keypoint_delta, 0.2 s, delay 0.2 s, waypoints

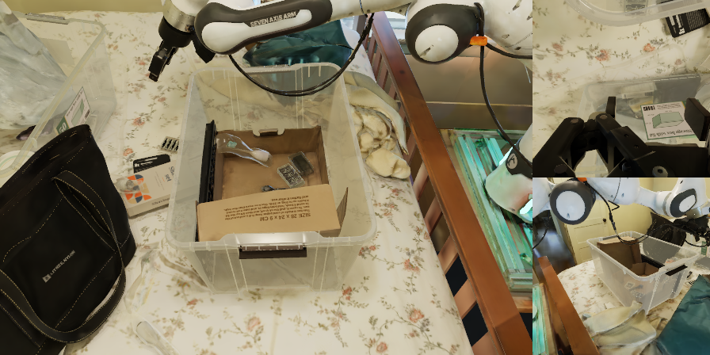R -265 631 890, -47 87 12, -26 0 -97, 68. Camera 908, 0 76 65, 100 0 0

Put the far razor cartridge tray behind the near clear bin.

R543406488533513513522514474
